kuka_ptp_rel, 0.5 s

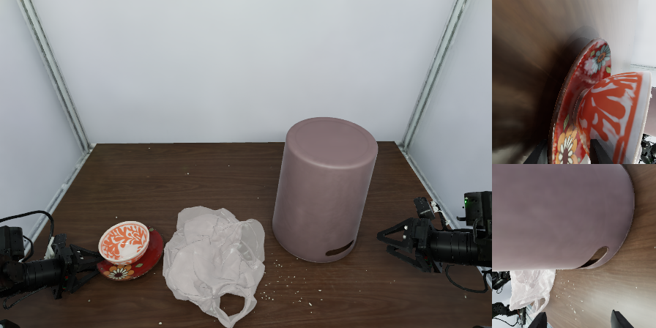R joints -6 52 23 -23 -48 27, 228 -298 116, 49 70 -53, -1 -60 -80, 54. L joints 22 77 12 3 55 -33, 239 346 31, 55 -66 -51, 33 -39 86, 31. Camera -174 1 661, 78 0 -63, 0 -100 -1

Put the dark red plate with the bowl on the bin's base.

R: GRIP(54.7)
L: PTP_REL {A1 -0.15, A2 0.03, A3 -0.16, A4 0.44, A5 -0.09, A6 -0.32}
L: GRIP(31.8)
